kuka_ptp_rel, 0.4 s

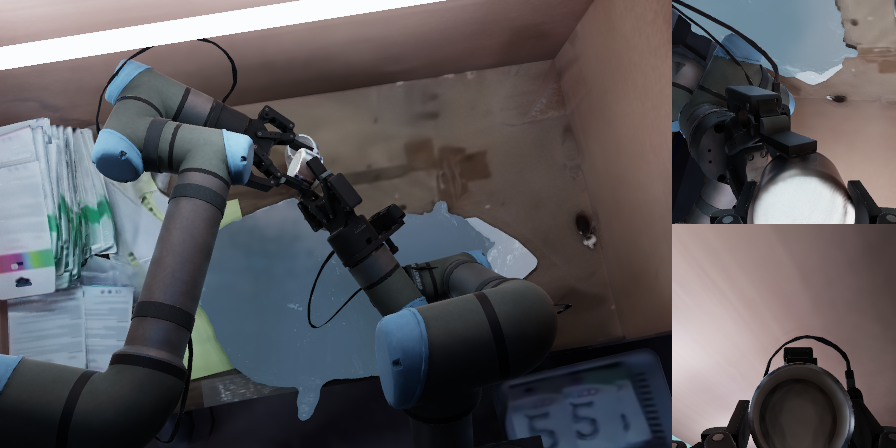R joints 94 -52 123 -267 -68 119, 585 -27 285, 87 43 22, 1 45 -89, 67. L joints 70 -56 69 -79 -156 -77, 589 -25 284, -46 -80 -40, 89 -41 -21, 61. Camera 224 -18 1405, 23 -4 -97, -17 -99 0

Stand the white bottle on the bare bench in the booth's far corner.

R: PTP_REL {A1 -4.48, A2 0.75, A3 4.76, A4 -5.88, A5 5.45, A6 -2.17}
R: GRIP(87.6)
L: PTP_REL {A1 0.31, A2 -0.49, A3 -0.42, A4 -2.64, A5 2.38, A6 -4.71}
L: GRIP(21.7)
